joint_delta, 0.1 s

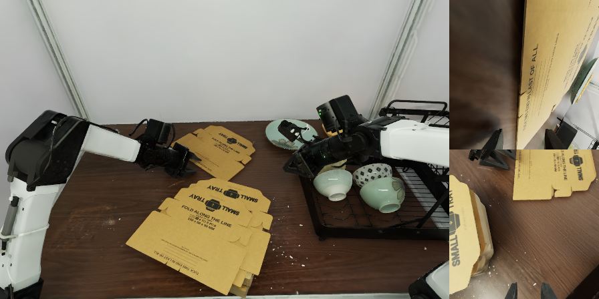R joints 27 84 59 -25 -19 -14, 324 -176 160, 40 55 -73, 76 -65 -8, 23. L joints -26 129 81 3 23 -82, 471 94 29, 41 -64 -65, 54 -41 74, 40. Camera -191 -15 654, 76 1 -65, 0 -100 -2

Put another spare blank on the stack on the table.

R500500500500500500501 L504416402548505511501
